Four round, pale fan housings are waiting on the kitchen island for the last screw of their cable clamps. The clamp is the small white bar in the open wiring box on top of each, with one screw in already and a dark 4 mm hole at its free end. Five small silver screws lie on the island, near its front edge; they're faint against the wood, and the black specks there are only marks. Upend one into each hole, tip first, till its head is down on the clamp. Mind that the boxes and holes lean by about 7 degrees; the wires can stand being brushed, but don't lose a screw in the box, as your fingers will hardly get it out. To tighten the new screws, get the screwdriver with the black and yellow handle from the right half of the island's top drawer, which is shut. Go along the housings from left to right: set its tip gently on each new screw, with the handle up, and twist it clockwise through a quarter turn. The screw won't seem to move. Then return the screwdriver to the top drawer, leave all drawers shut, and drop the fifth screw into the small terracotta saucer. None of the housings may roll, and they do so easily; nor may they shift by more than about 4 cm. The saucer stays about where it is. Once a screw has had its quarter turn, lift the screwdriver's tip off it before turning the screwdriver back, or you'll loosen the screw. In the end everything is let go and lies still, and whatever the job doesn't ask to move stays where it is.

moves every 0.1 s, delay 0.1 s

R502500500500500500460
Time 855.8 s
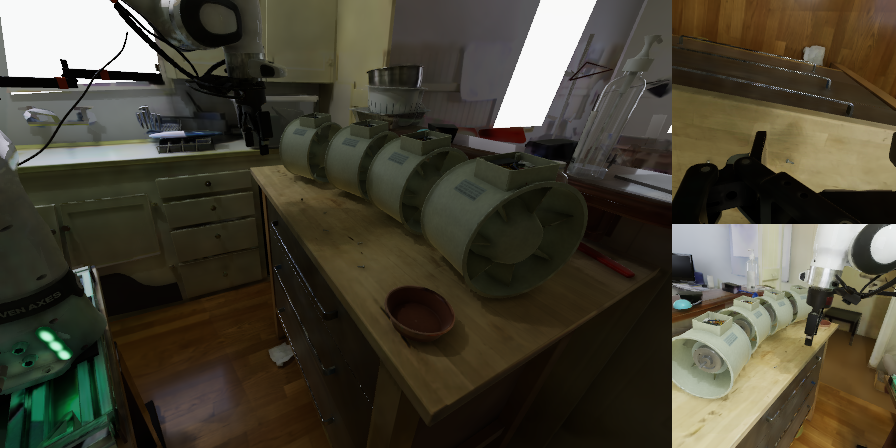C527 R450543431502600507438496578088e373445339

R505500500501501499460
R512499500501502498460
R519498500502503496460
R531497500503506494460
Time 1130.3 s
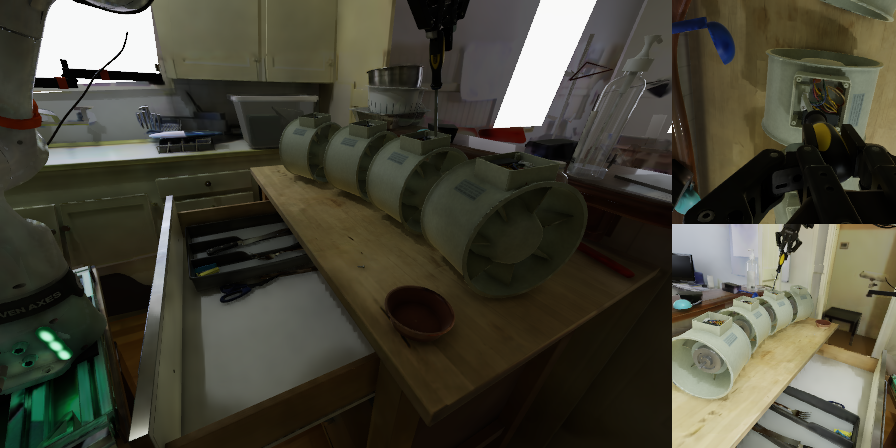C527 R549484400524596514417528452025e429466355

hold
R500500500501502501490e503502500
R499501500502510502490e502502500
R499501500505520504490e502501500
R498501500506528505490e501501500
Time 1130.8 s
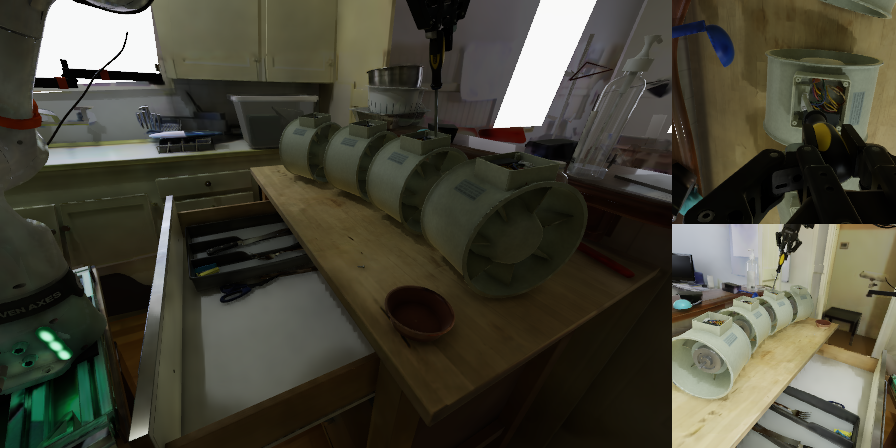C527 R549484400524596514414528458025e429466355

R497501500507531506490e500500500
R496501500507530506490e500500500
R496501500505523505490e500500499
R497501500503514503490e500500499
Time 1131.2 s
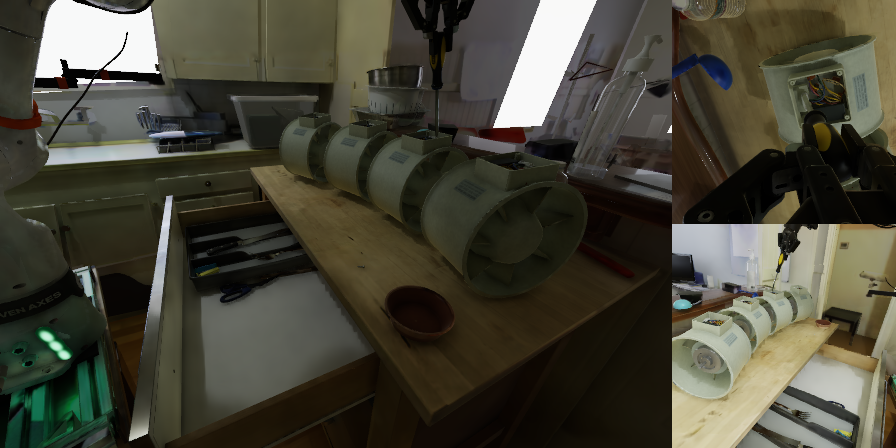C527 R549484400523596514404525487025e429466355

R497500499501507502490
R497500499500503501490
R498500499
R498500499
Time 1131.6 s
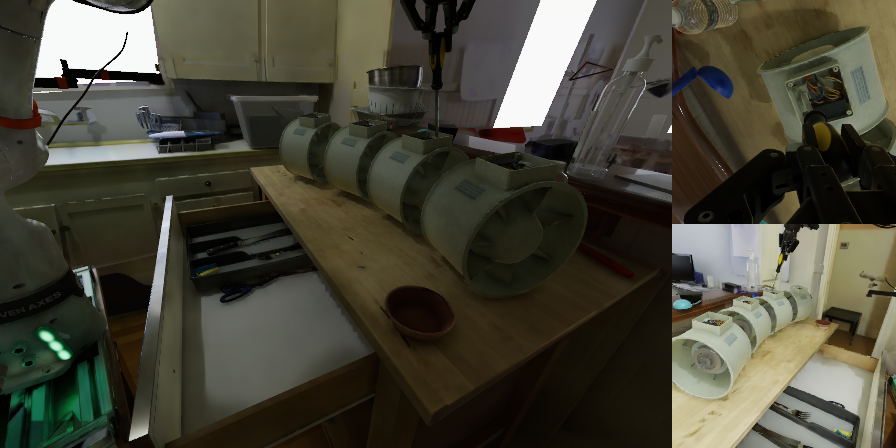C527 R548485400523596514403524496025e429466355

hold
hold
R499500498
R499500498
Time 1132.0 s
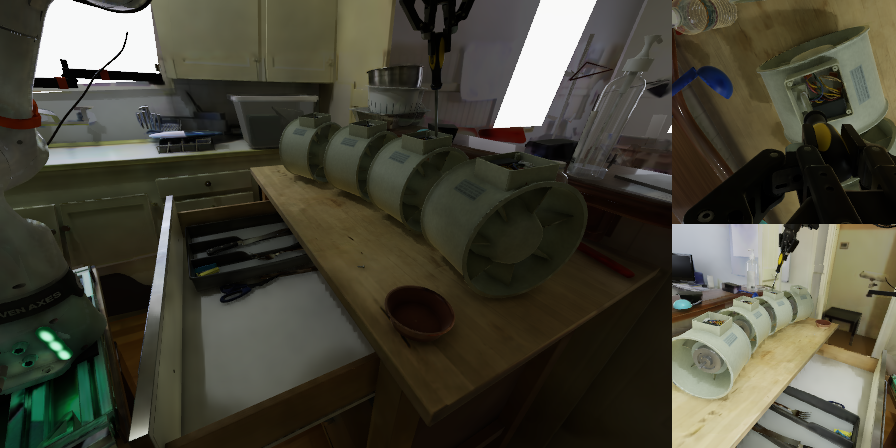C527 R548485400523596514403524497025e429466355

R499500498
hold
hold
hold
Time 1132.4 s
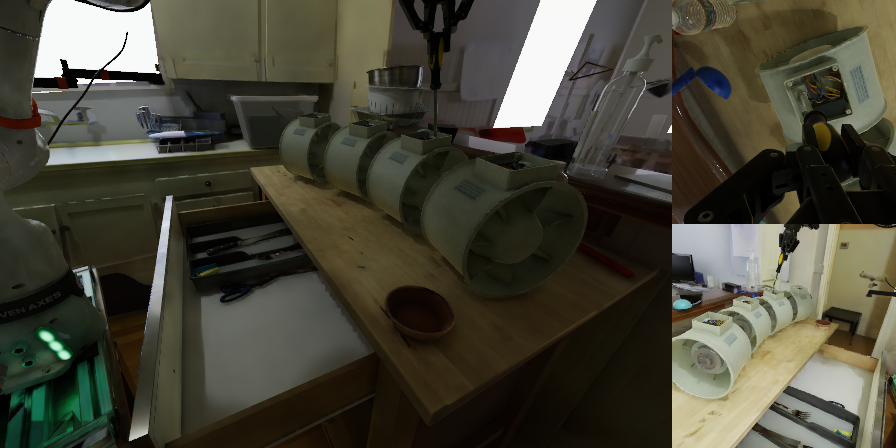C527 R548485400523596514403523497025e429466355

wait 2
R501500499501503501490e501501500
R500500500502510502490e501501500
R499500500505520503490e501501500
R499501501506528504490e500500501
R498501502507531505490e500500501
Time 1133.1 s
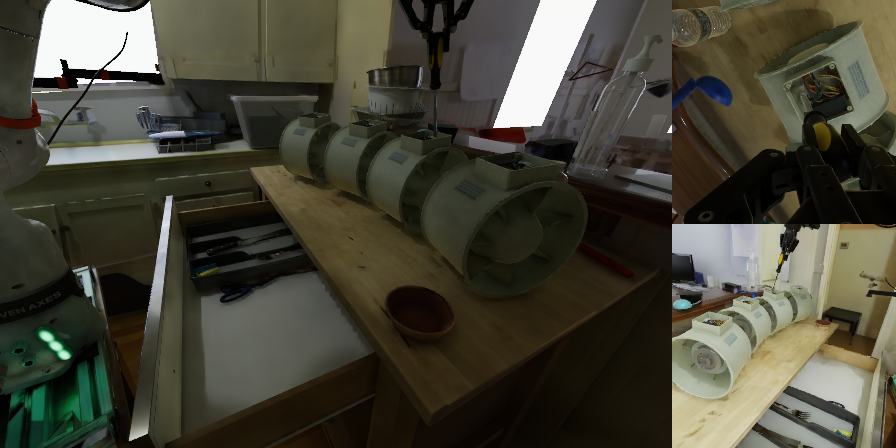C527 R547485400522597514403521510025e429466355

R498501502507530505490e500500501
R498501503505523504490e500501501
R499500503503514502490e500501501
R501497503502507500490
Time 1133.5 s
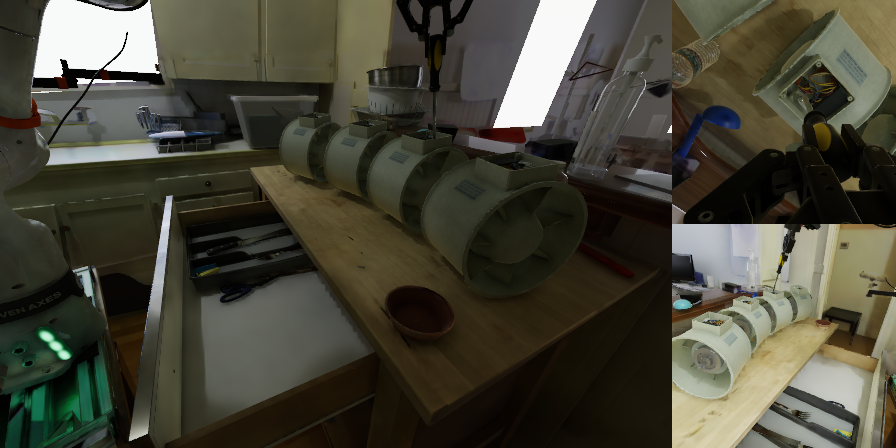C527 R546486400520597513408514537025e428466355

R502494503502503499490
R502493502
R502493502
R503493502
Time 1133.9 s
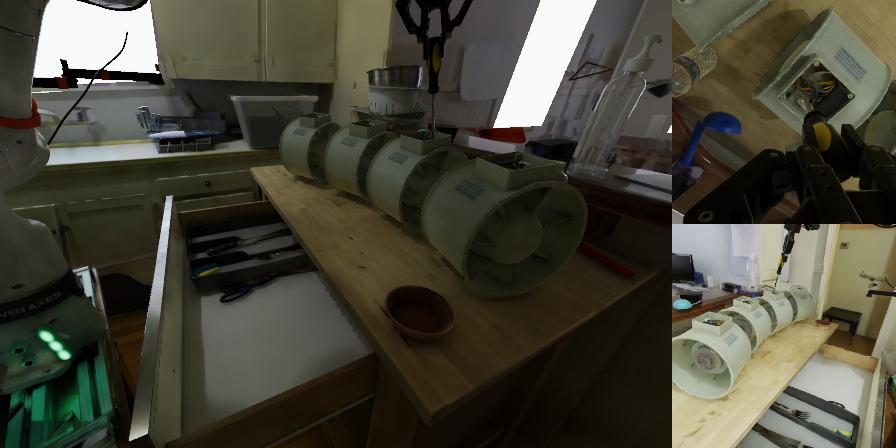C527 R546486400520597513410513541025e428466355

R503494502
R503496502
R503497502
R503499502
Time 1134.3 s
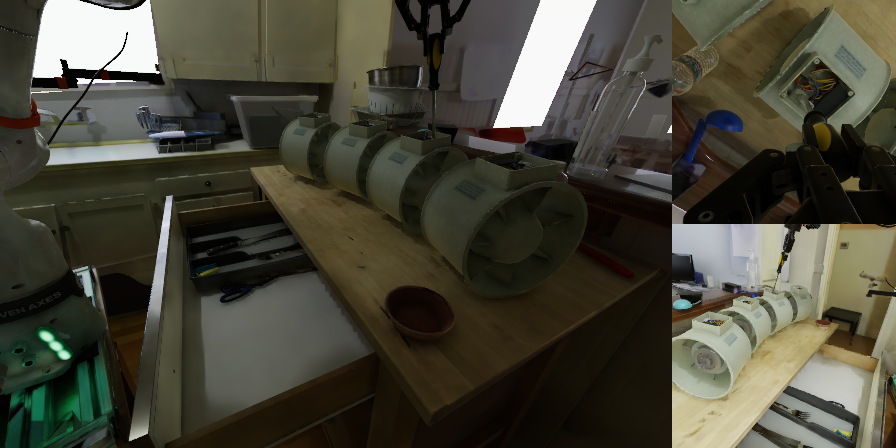C527 R546485400521597513410514541025e428466355

R503500502
R503500502
R503501502
R503501502
R502501502
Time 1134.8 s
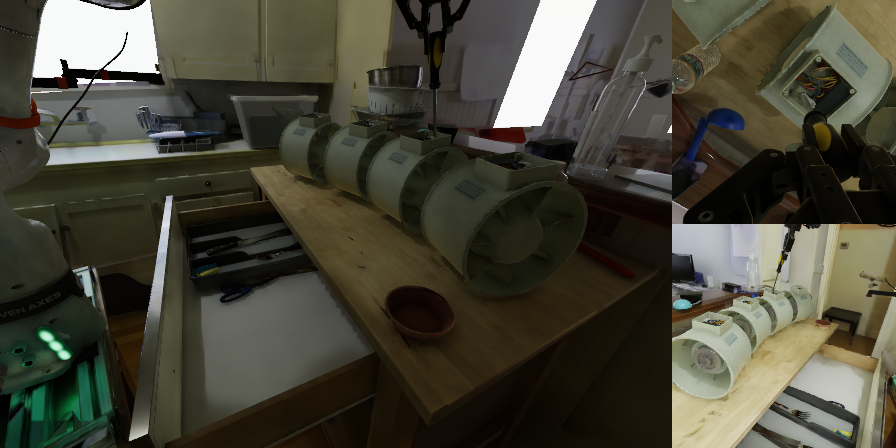C527 R546484400521597513410514541025e428466355

R502502501
R502502501
hold
hold
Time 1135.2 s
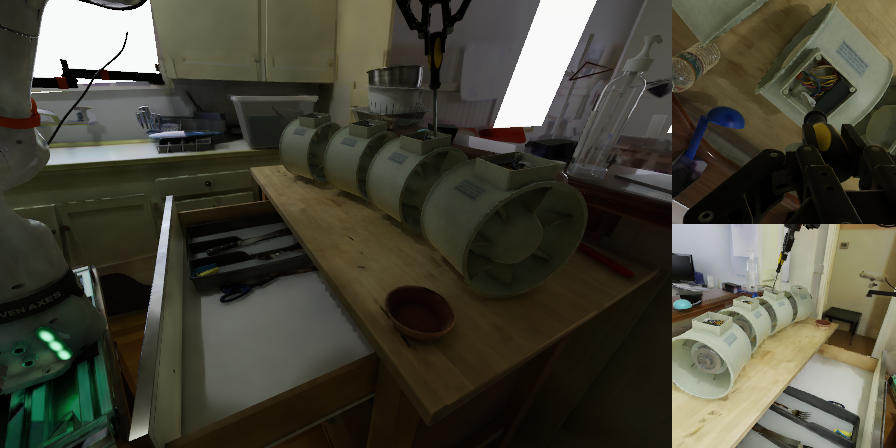C527 R547485400521597514410514541025e428466355

hold
hold
hold
hold
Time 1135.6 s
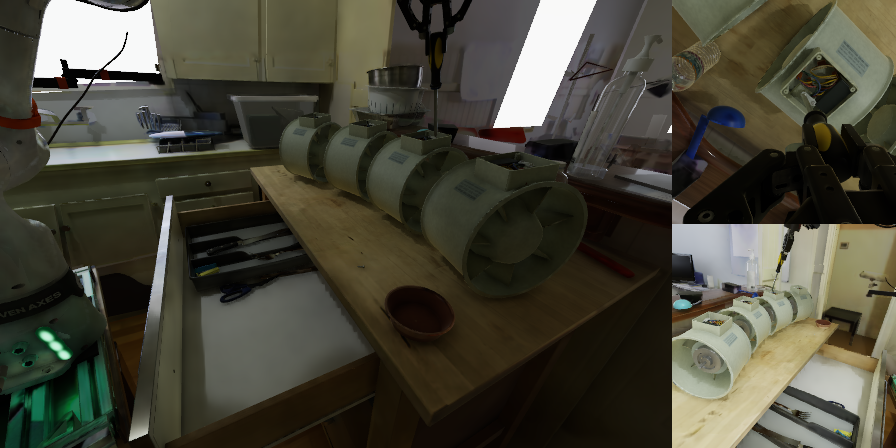C527 R547485401522597514410514542025e429466355

hold
R499500500500503501490e499500501
R498500500502510502490e499500501
R498500501504520503490e499500501
R497501502506528505490e499499501
R496501502507533506490e499499501
R496501502506531505490e499499501
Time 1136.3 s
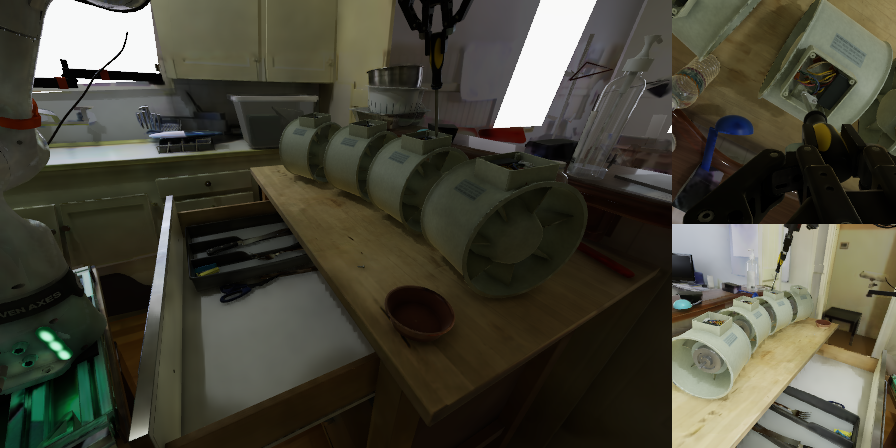C527 R547485401521597515419509559025e429466355

R496500502505525504490e499499501
R497500501502515503490e499499501
R497500500501508502490
R497500499500505501490
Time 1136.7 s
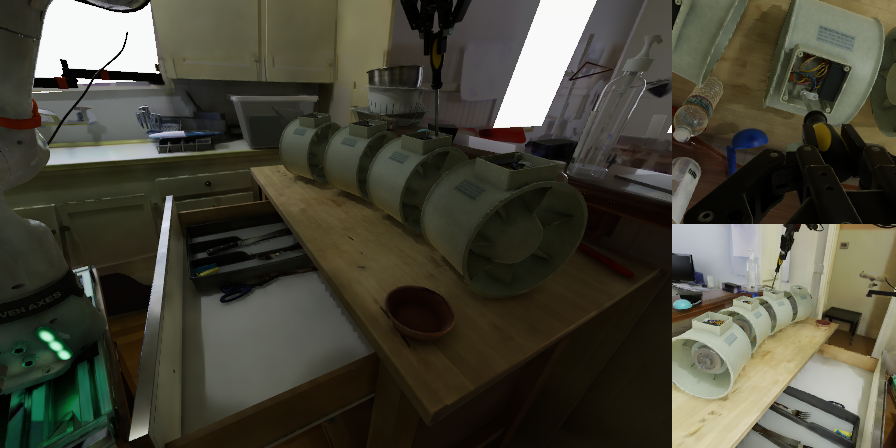C527 R547485402521597515434503575025e429466355

R497500499499503501490
R497500499
R497500499
R497500499
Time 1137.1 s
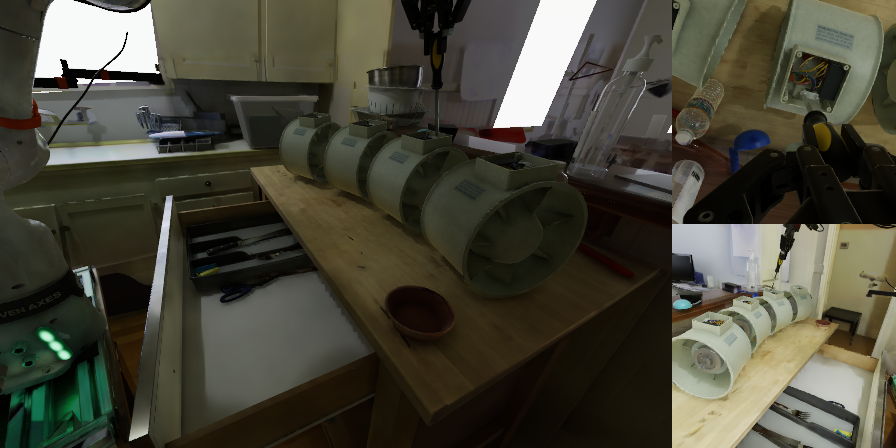C527 R547485402521597515436502577025e429466355

R497500499
R497500499
R497500499
R498500499
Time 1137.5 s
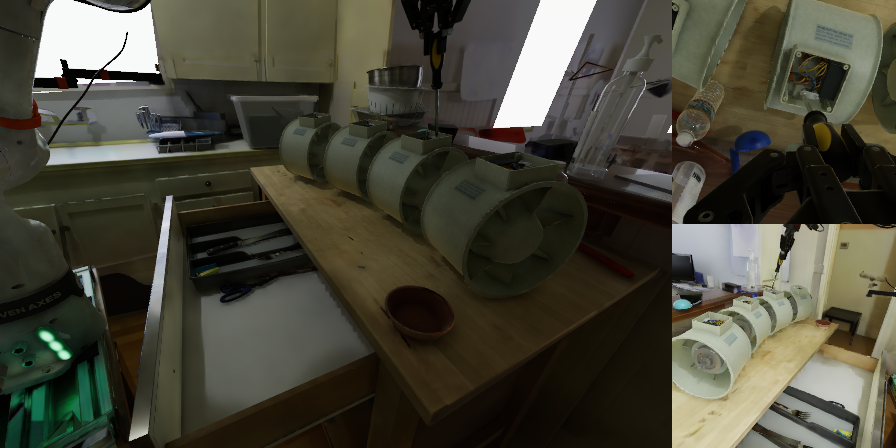C527 R546485402521597515437502577025e429466355

hold
hold
hold
hold
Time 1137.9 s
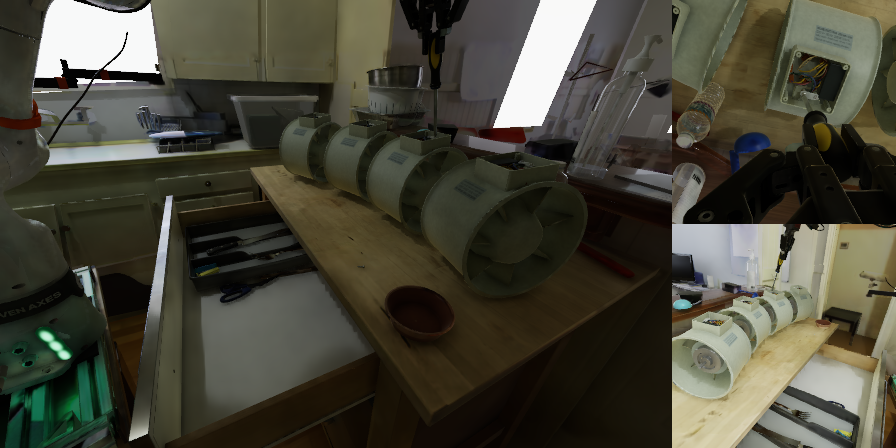C527 R546485402520597514437502577025e429467356

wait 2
R501499499
R500497499
R500494499
R497489499
R495484498501500498490e495495498
R491478494501499497490e487488495
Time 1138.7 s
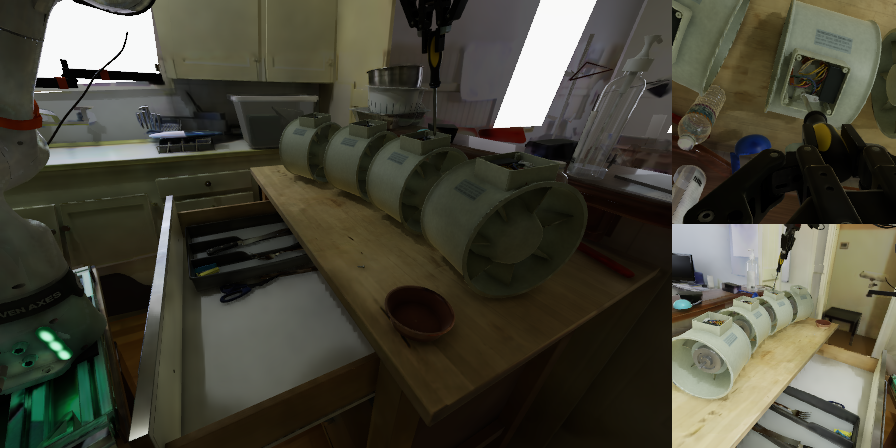C527 R545484401520597513437502577025e429467356

R486473490500498497490
R482467480498495495490
R480464472496491493490
R481464463493486491490
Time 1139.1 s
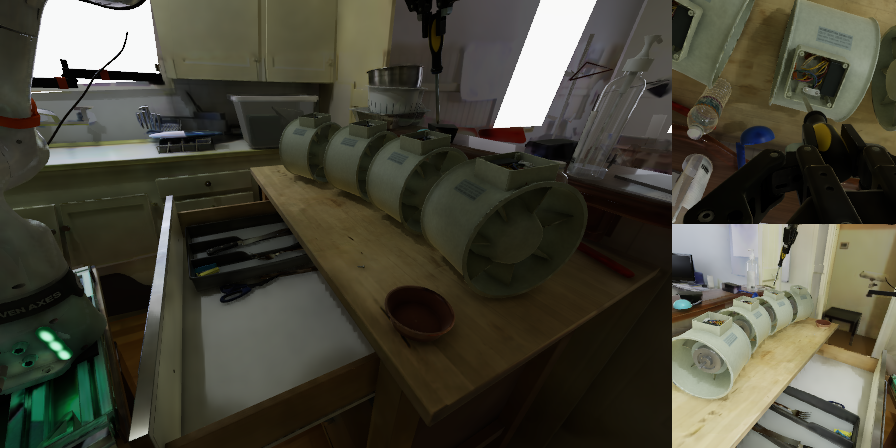C527 R544477399524596513436505577025e427465355

R483465457492483490490
R487469456491481489490
R491473457491479488490
R493479462492478488490
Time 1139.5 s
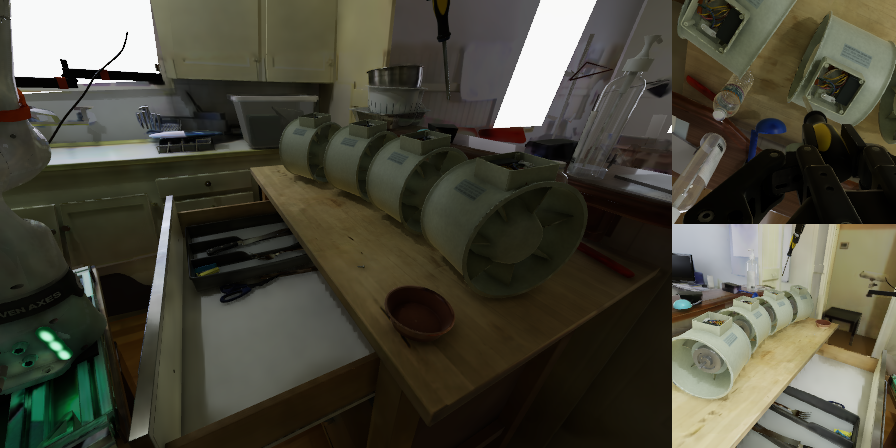C527 R541465388531595509426517565025e420459351

R493483466492477489490
R494488471492477490490
R494490474493477491490
R495494477494476492490
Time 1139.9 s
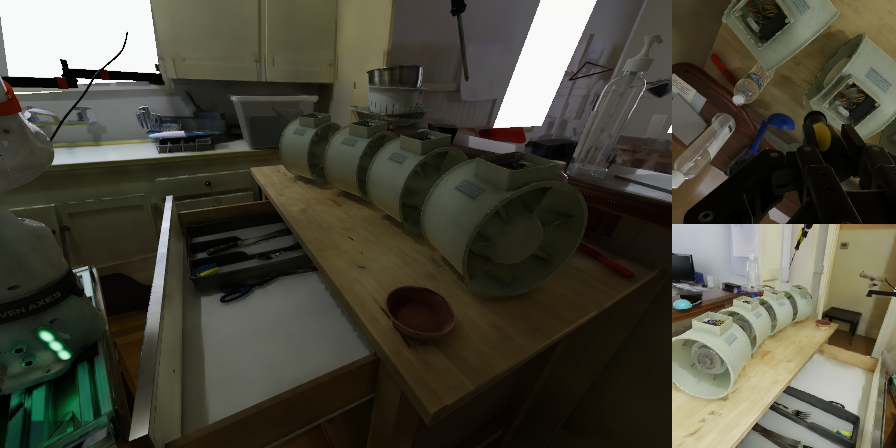C527 R541459377538592508417530547025e413454347

R496496479494476493490
R498498480495475494490
R500500481495475494490
R502502482495474495490
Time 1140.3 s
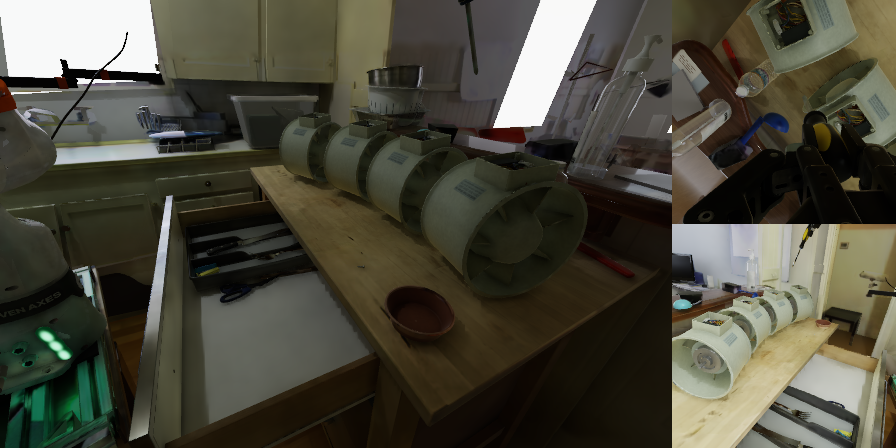C527 R541457371541591509411538524025e409452344

R504504482494474495490
R506506483494475496490
R508507483494475497490
R512510483493475497490
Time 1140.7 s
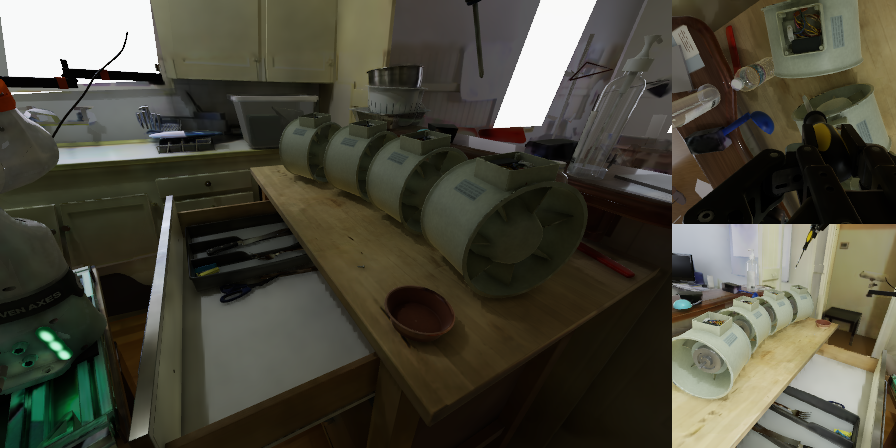C527 R542459364540591511409540499025e410452343

R514513483493475498490
R518515482492475499490
R520515481492475499490
R523517479492475499490
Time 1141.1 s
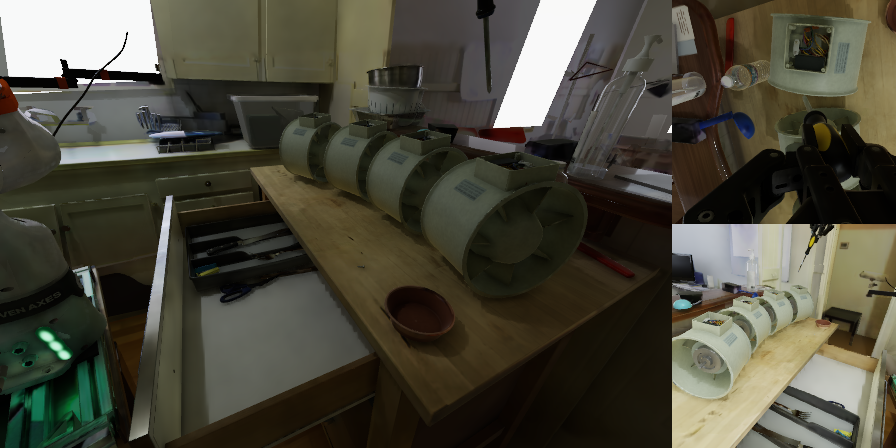C527 R546464358538592511412539474025e413454341

R525518477491475499490
R526520477491477499490
R527520478492479499490
R520513484495485499490
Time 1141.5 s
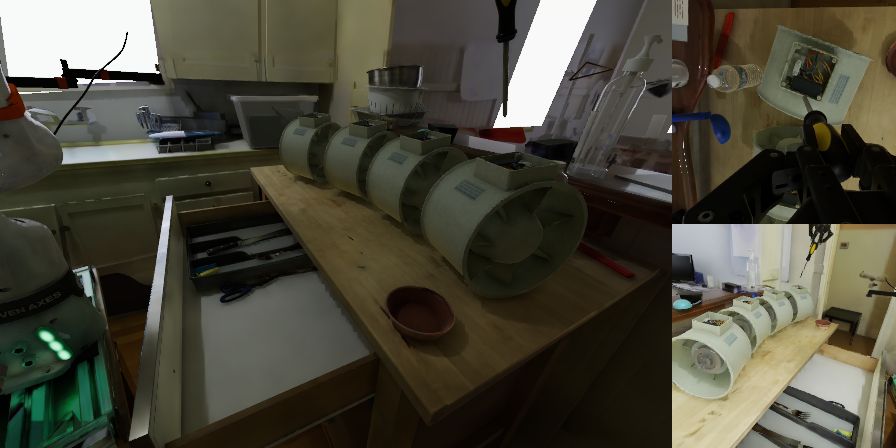C527 R552471352535593509420535451025e420458340

R520511488496488499490
R518509490496490499490
R515507492497492499490
R515508494498494499490
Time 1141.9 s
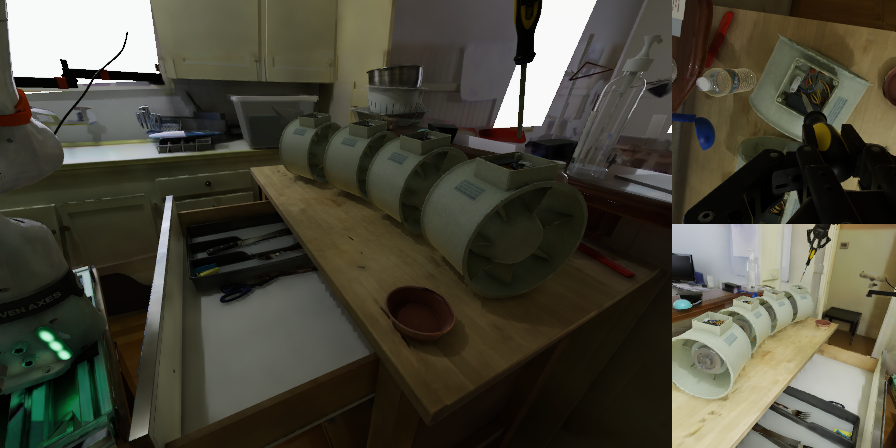C527 R558476348533594508426531441025e426462340

R513507496500496499490
R512506497500497499490
R509504497500497499490
R508502497501497499490
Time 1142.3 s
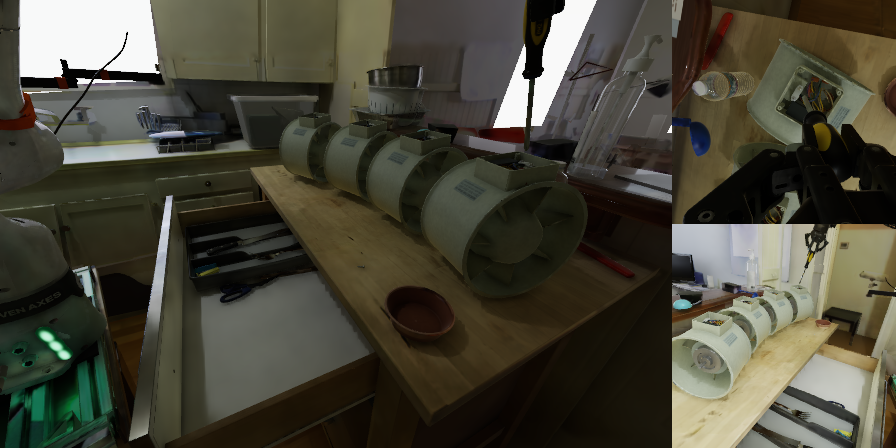C527 R561480347532594507427530438025e430465340

R507502498
R506502498501497500490
R505501498
R505501499
